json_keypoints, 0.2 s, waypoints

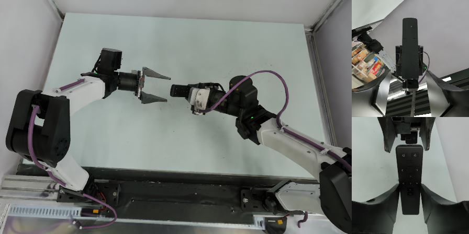R 316 -13 167, 36 89 -28, 80 -15 58, 38. L 322 69 173, 4 -96 -27, 81 -12 57, 63. Camera -27 21 821, 36 1 -93, 5 -100 1
{"right": {"points": [272.8, -120.0, 200.6, 293.2, -9.1, 150.3, 339.7, -17.6, 183.8]}, "left": {"points": [316.9, 184.8, 204.5, 355.4, 64.0, 196.2, 287.8, 74.4, 148.9]}}

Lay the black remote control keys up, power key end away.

{"right": {"points": [273.3, -159.1, 189.1, 322.2, -64.7, 132.6, 339.5, -71.4, 139.9]}, "left": {"points": [325.6, 190.9, 198.6, 362.2, 69.3, 192.7, 295.8, 80.6, 142.9]}}
